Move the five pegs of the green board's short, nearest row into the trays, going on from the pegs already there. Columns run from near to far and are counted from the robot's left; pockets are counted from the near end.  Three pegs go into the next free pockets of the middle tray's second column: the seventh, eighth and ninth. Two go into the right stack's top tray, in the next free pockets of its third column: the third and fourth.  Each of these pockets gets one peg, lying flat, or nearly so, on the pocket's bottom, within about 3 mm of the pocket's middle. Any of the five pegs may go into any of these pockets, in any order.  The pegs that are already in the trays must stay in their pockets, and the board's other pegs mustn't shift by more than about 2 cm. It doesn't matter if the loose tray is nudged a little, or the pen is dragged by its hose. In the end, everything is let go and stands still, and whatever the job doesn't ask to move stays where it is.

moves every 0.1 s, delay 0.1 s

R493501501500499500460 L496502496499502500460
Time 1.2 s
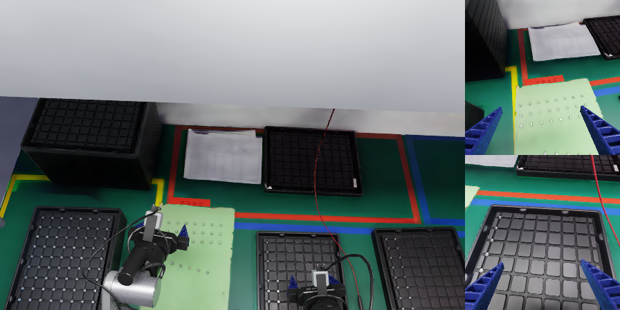C561 R571807312493561579600499509104e577760193 L463775345517558580598499480104e443770238

R487501501500497500460 L492504492499504501460
R475502502499492500460e517500507 L485507488498507502460e460491489
R467503503499489499460e524501512 L484508486497511502460e450487488
R463503503499486499460 L480512486496513504461
R462504503498484499476 L481513486496514503477
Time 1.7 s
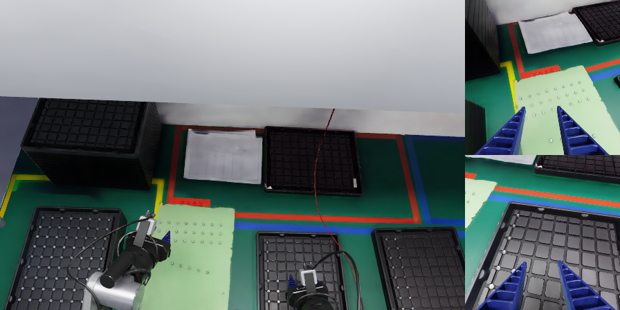C561 R558808313482562576597499524028e582761197 L458779338530562573593500462028e429766234

R471503503499487499492 L484510490497510502492
R470502503499487499500 L483511489496510502500
R466504502498484499500 L484514486496515503500
R475501503499488500500e516501520 L484511491497509503500
R477502502499488499500e515500523 L486510491497507501500
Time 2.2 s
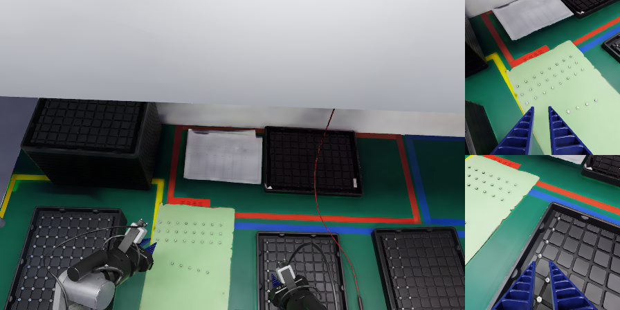C561 R543810314465565568588498547020e589763208 L450785332542568561582501443021e417760232

R468504502499483499500 L487512488497511501500
R477502502500488499500 L487510493497506502500
R479503502499489499500 L490507494498503501500
R469505501498483499500 L491507491499504501500
R479502503499488499500 L491507493
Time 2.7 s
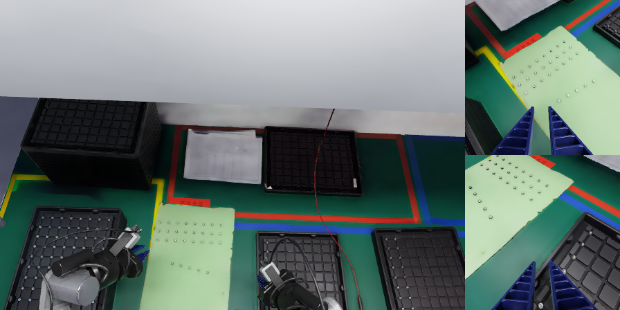C561 R529812315449567555572498569020e594763220 L446789327548571552574500432021e413757230

R479503503499489498500 L493505495
R469506501498484498500 L493505495
R476503503499489499500 L494504496
R478505502499490499500 L498502498
R469507501499486499500
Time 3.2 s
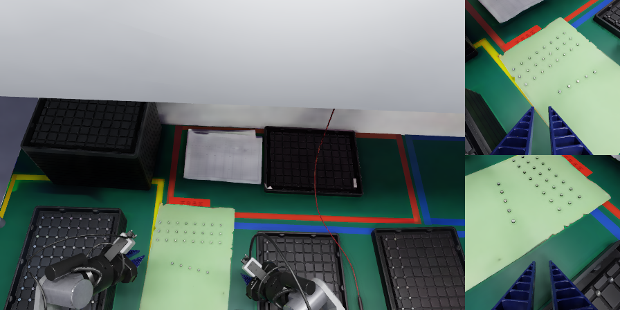C561 R517814316441569542556499583020e594763235 L443791325547571552573500432021e412756228

R473504503499488499500
R473506502499489499500
R470509502499489499500
R471508502499490500500
R483505501499494500500
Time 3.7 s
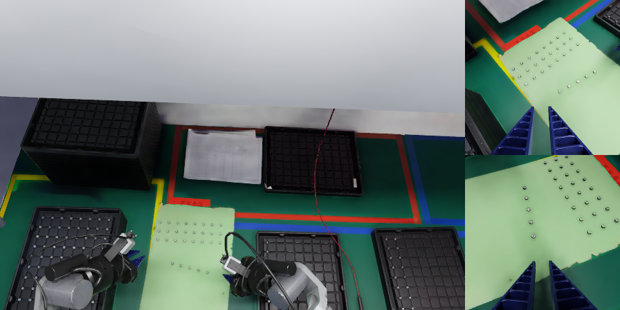C561 R502818317434570527538499593020e588763247 L443791325548571552573500432021e412756228

R487505501
R486507501
R486506501
R491504501
R492504501
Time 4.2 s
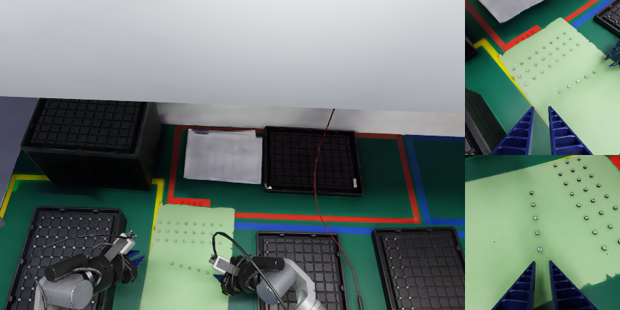C561 R496820317434571525536500593020e583763250 L443791325548571552574500432021e412756228

R493505501
R494505500
R495504500
R497503501e502497507
R497503501e503496508
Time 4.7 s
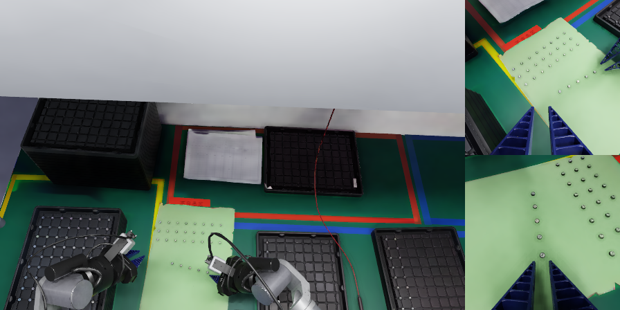C561 R493823318434571526536500593020e581763251 L443791325548571552574500432021e412756228

R498504500
R498505499
R499503500
hold
hold
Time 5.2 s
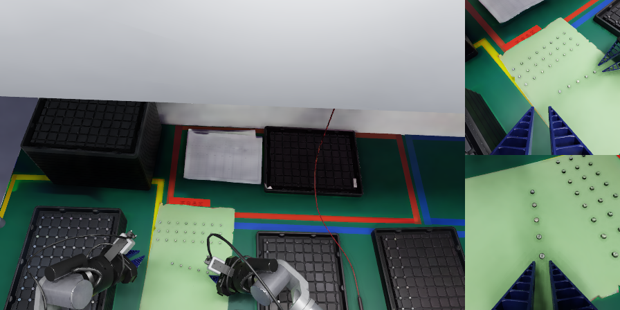C561 R493824318434571526536500593020e581763253 L443791325548571552574500432021e412756228

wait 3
R497501501
R496502501
R496503502
R498503502
R498503501
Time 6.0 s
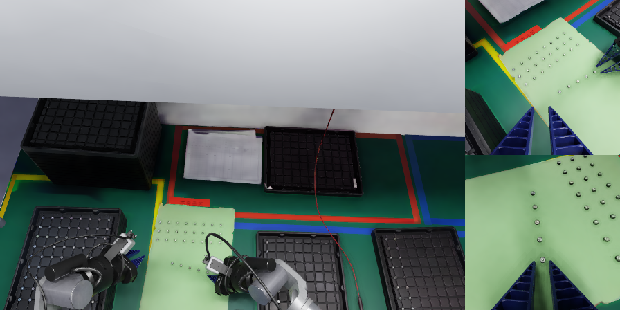C561 R492825318434571526536500593020e580763253 L443791325548571552574500432021e412756228

R497504501e501496507
R498503501e502496508
R501503501
R501503500
R500502500
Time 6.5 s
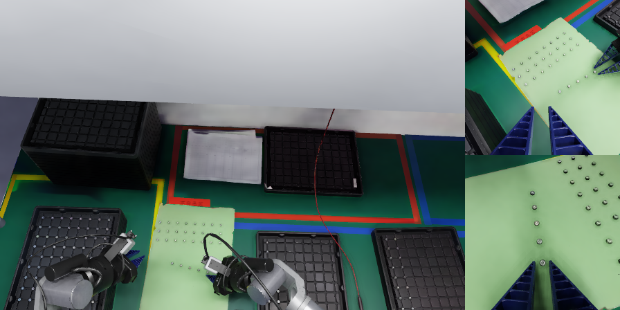C561 R491827319434571526536500593020e580762255 L443791325548571552574500432021e412756228

R500501500
R500501500
R500502500
Re503497505
Re504496506
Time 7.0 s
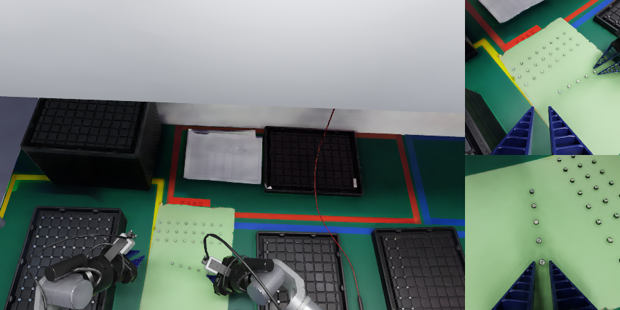C561 R490827319434570526536500593020e581762255 L443791325548571552574500432021e412756228

R501502501
R501502500
hold
R501502500
R501502500
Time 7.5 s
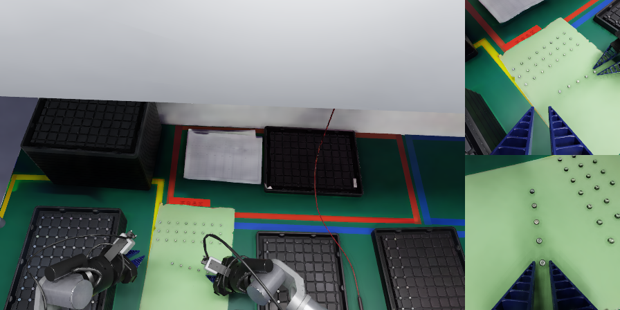C561 R491828319434571526536500593020e581761256 L443791325548571552574500432021e412756228

R500502500
R500503499
R500503499
R500500500
hold
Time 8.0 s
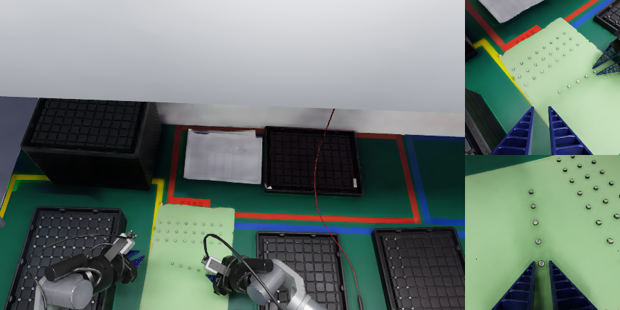C561 R490828319434570526536500593020e581761256 L443791325548571552574500432021e412756228

hold
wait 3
R501500499
R501500499500500500494
R500500500500500500494
R499500499500500501491
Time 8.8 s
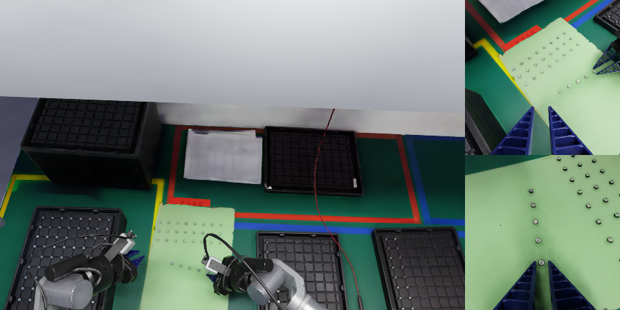C561 R491828319434571526536500593015e581761257 L443791325548571552574500432021e412756228

R500500499500500501493
hold
hold
hold
hold
R505496499500501500495
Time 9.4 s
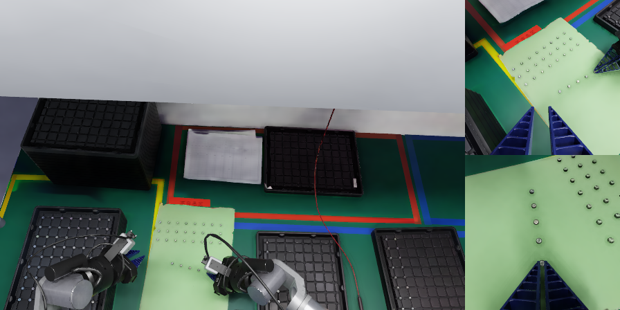C561 R491828319434570526536500593007e583761255 L443791325548571552574500432021e412756228

R510492498500502500495
R520488498501505500495
R528486497501507500508
R532488495500509500500
R532488495500510501500
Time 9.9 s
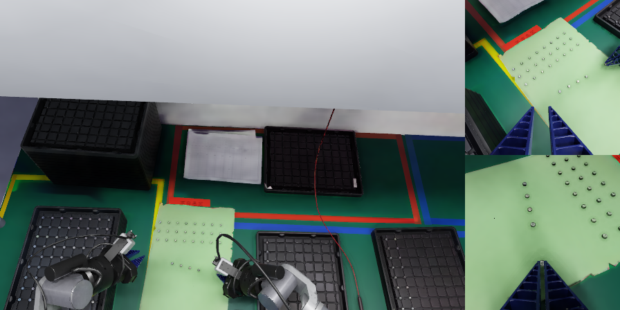C561 R502823317437571532546500589007e590761248 L443791325548571552574500432021e412756228

R532489494501510501500
R533490495501511500500
R533491494500512500500
R532492495500512500500
R533493495500512500500
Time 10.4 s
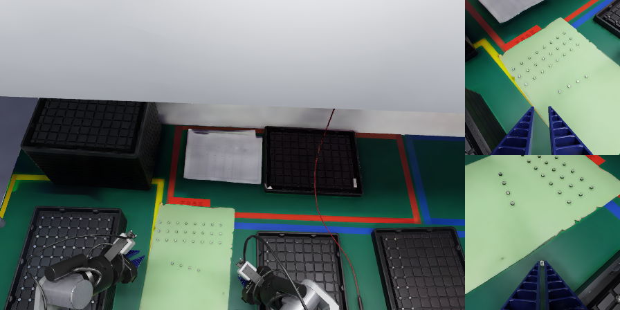C561 R520819313445571545563500578007e599760234 L443791325548571552574500432021e412756228

R534493495501513501500
R533493495501513500500
R533494494500513500500
R534493495500514501500
R532495495500513500500
